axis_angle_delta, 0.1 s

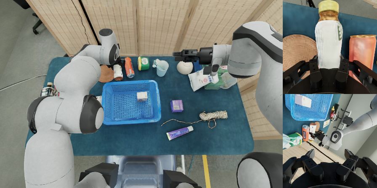R 649 -114 334, 10 95 -31, -39 32 86, 85. L 749 240 31, 0 0 -100, 27 -96 0, 51. Camera 244 1 858, 36 5 -93, 10 -99 -1

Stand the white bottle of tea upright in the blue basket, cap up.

right position: 0.0 0.0 0.0; gripper: 8.5
left position: 0.0 0.1 2.3; gripper: 1.2
